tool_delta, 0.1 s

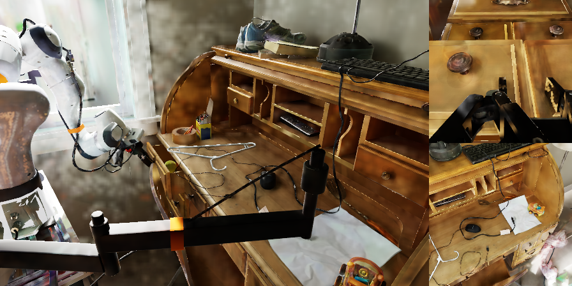R -289 656 1195, 49 84 23, -42 0 91, 50. Camera 751, 0 41 91, 100 0 0

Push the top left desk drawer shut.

R466508533498494497499
